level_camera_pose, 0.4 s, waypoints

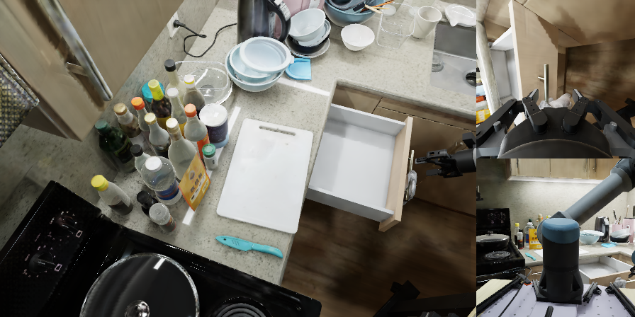R 647 974 475, -60 77 22, 73 64 -24, 75. Camera 901, -1 88 47, 100 1 0
R662744369440577522573564476075

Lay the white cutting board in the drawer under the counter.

R645720368441578521581555521075
